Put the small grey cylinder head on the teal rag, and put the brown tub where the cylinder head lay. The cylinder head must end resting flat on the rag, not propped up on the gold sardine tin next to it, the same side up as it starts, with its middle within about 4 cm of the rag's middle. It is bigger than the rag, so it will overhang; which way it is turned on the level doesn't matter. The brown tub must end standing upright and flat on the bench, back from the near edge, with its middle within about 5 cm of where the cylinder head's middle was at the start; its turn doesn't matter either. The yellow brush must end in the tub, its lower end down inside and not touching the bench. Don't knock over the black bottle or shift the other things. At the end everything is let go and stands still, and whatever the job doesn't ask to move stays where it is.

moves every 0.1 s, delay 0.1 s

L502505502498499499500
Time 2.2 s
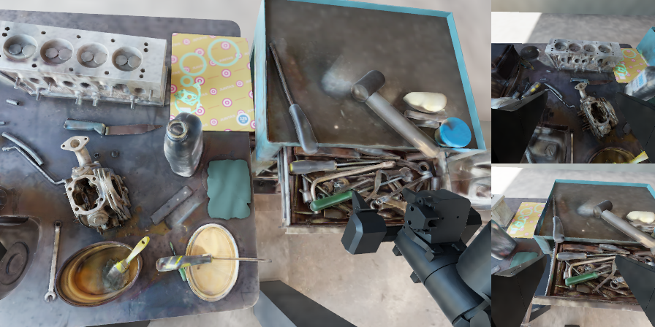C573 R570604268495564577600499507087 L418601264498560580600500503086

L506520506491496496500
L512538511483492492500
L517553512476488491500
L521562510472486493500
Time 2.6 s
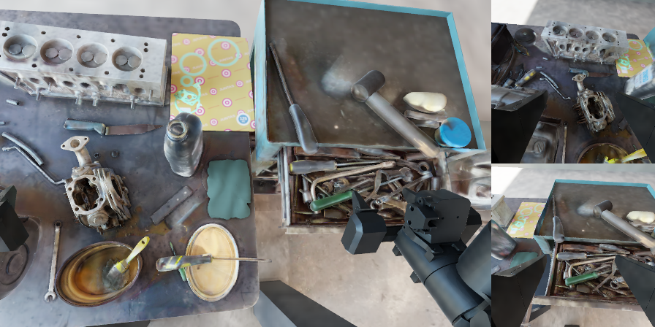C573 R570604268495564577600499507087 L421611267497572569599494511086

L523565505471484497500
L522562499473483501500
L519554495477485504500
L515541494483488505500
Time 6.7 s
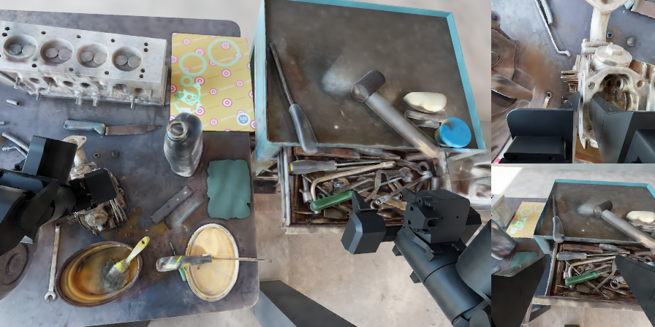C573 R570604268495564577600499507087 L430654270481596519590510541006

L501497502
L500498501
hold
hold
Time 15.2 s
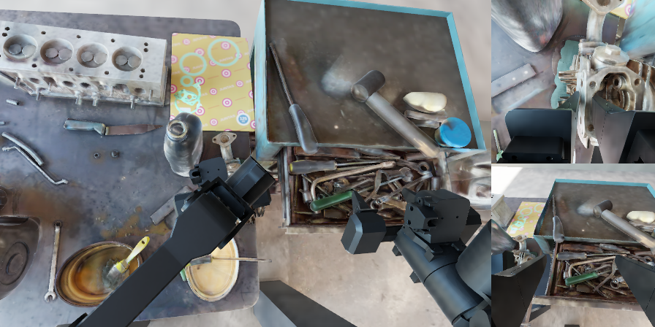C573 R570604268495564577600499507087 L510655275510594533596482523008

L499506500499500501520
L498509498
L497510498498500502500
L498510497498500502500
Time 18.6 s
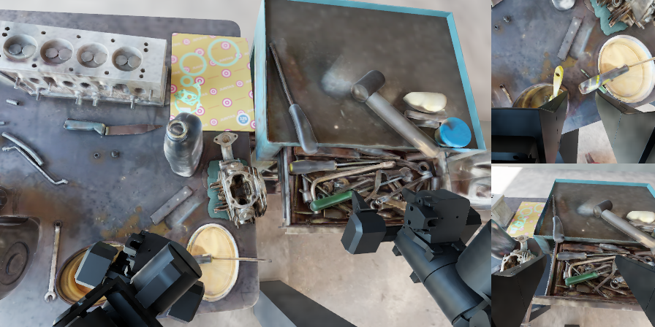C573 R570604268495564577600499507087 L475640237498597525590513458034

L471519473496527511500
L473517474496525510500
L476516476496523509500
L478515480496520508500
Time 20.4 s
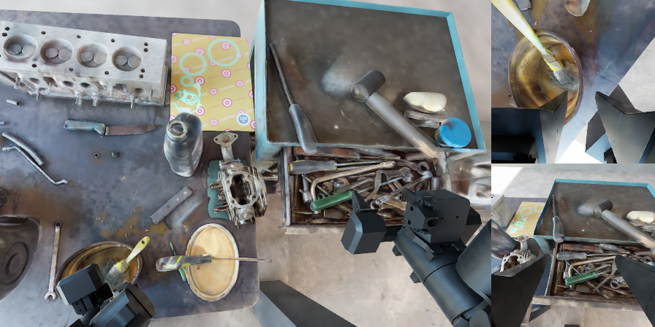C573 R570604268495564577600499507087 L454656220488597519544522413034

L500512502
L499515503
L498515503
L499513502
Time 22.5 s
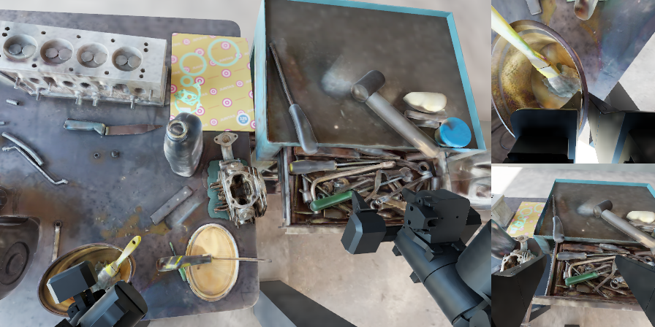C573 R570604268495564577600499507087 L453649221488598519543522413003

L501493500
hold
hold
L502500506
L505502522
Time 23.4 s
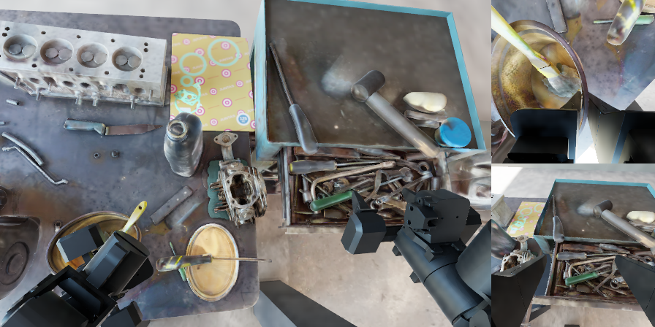C573 R570604268495564577600499507087 L455650240489598518544521413003

L483527572
L481525558
L486517536
L494506515
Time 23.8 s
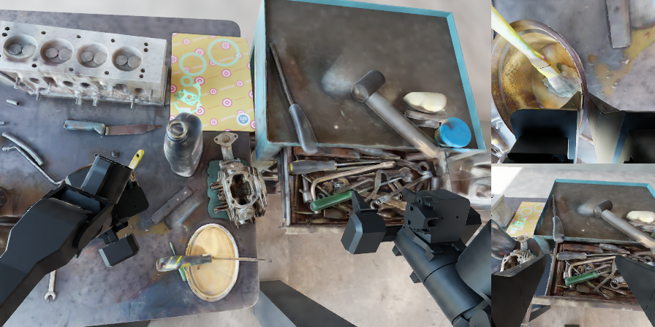C573 R570604268495564577600499507087 L449661265489598518544521413003

L499501504
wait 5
L500501501
L501503500
L500505500
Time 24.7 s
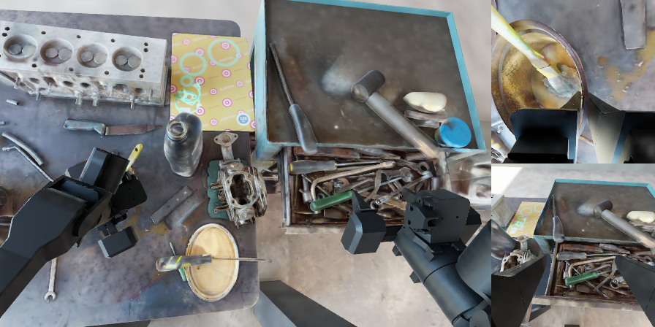C573 R570604268495564577600499507087 L448662268489598518544521413003

L499506500
L499505500
L500505500
L500503500
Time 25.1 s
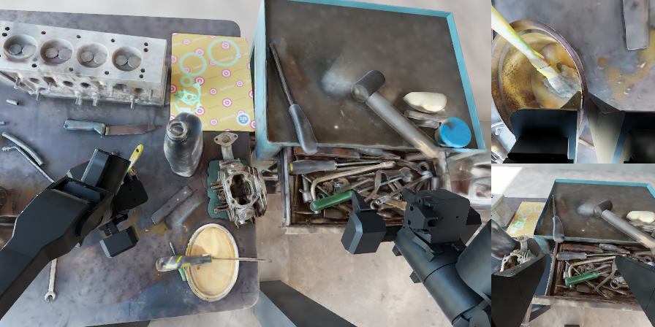C573 R570604268495564577600499507087 L448664268489598518544521413003

hold
hold
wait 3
L500500500500500501533
L500501499500501501533
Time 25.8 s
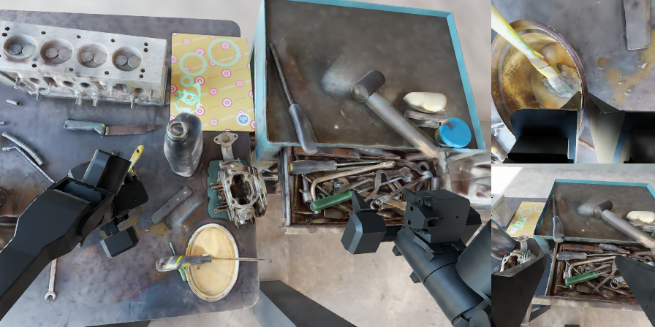C573 R570604268495564577600499507087 L448664268489598518544521413005

L500500500500500500527
L500500500500500500505
hold
hold
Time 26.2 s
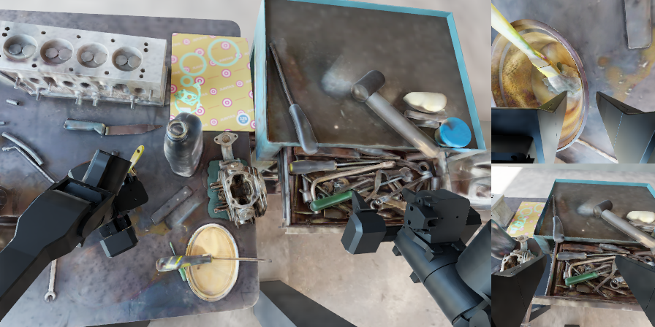C573 R570604268495564577600499507087 L448664268489598518544521413035

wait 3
L500492499
L501484497
L503475495
L503470494
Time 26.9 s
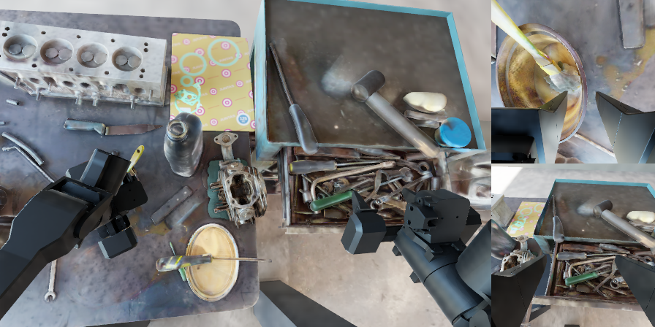C573 R570604268495564577600499507087 L448660267489598518543521412035

L500460489500500500538
L497453484500500500538
L494450482500500500537
L494450482500500500516
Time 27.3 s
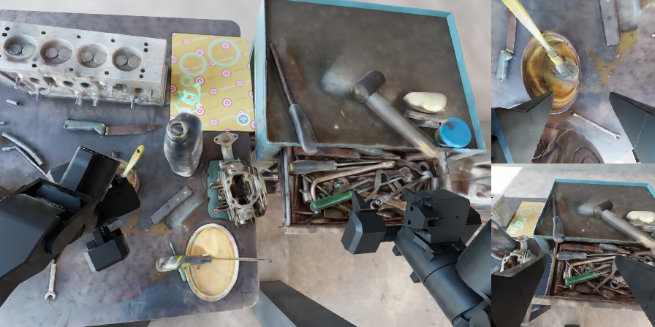C573 R570604268495564577600499507087 L448644263489598518543521412075

L497470489500500500506
L499489497
hold
hold
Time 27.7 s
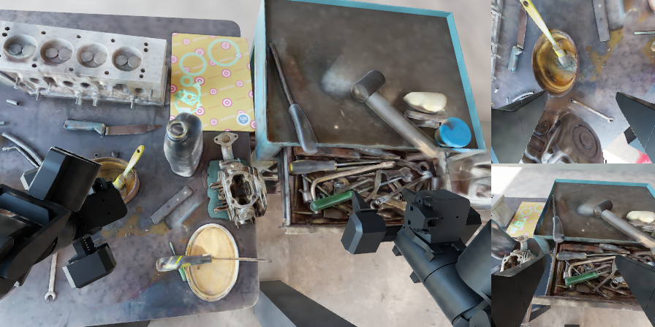C573 R570604268495564577600499507087 L447634259489598518543521412087

hold
hold
hold
hold
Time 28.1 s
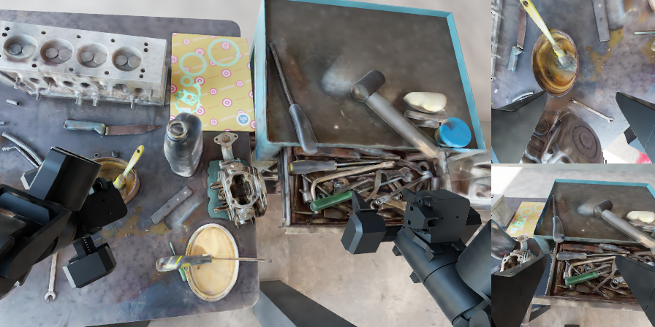C573 R570604268495564577600499507087 L447634259489598518543521412086

hold
hold
hold
hold
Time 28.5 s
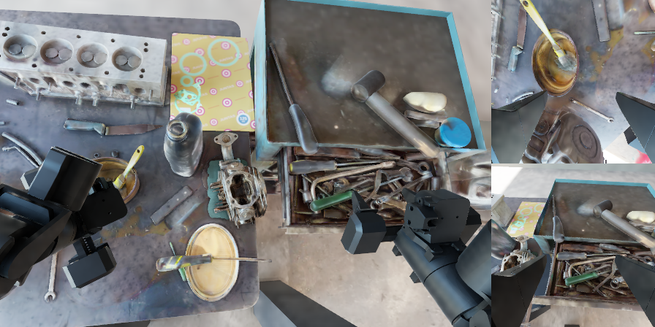C573 R570604268495564577600499507087 L447634259489598518543521412086

hold
hold
hold
hold
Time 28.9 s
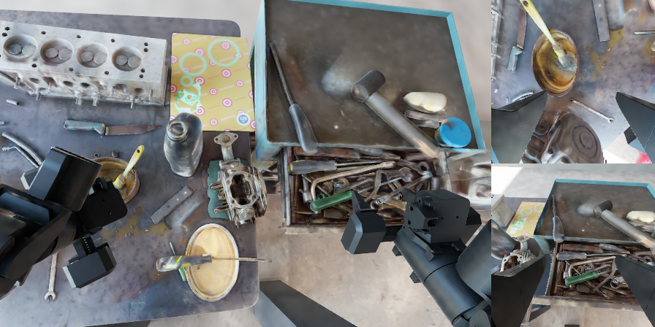C573 R570604268495564577600499507087 L447634259489598518543521412086

done
